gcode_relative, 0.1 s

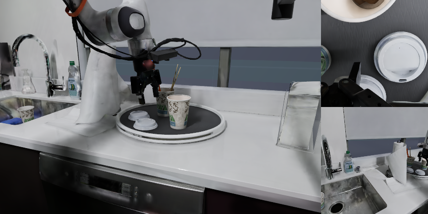R 612 -156 118, 8 -11 -99, -99 8 -9, 84. Camera -49 -541 310, 86 44 -27, 46 -89 0

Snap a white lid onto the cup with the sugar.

G91 G1 X0.3 Y1.3 Z-2.6 A0.7 B0.2 C-0.5 S84.0
